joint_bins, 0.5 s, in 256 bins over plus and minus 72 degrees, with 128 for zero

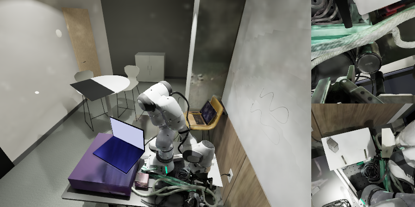R joints -11 -23 -35 -175 -48 151 109, 229 -184 131, -3 -13 -99, 94 -34 2, 89. Camera 26 -770 1091, -11 85 -51, 99 13 0

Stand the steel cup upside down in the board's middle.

124 131 126 127 123 132 128 254
